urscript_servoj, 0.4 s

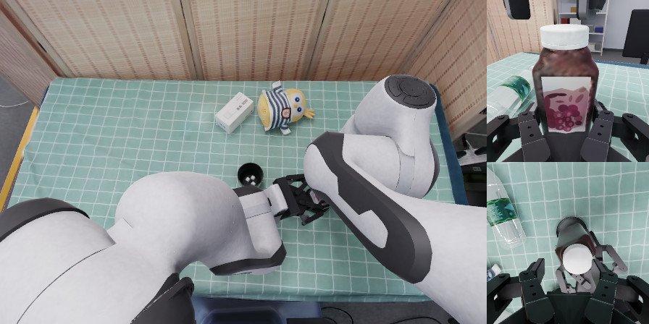R joints -7 -10 7 -145 6 135 52, 443 -237 207, 0 5 -100, -98 18 1, 58. L joints -29 31 -10 -129 -142 126 126, 429 -234 98, 31 -91 -28, -95 -32 0, 56. Camera 205 -24 865, 38 0 -92, -2 -100 -1
servoj([-0.1159, -0.1711, 0.1286, -2.5328, 0.1035, 2.3559, 0.9042]) # right
rq_move(81) # right
servoj([-0.5094, 0.5379, -0.1760, -2.2466, -2.4734, 2.2038, 2.1993]) # left
rq_move(87) # left

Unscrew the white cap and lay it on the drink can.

servoj([-0.1213, -0.2323, 0.1423, -2.5653, 0.0528, 2.3327, 0.9703]) # right
rq_move(80) # right
servoj([-0.5114, 0.5658, -0.1773, -2.2225, -2.4759, 2.2036, 2.2108]) # left
rq_move(206) # left
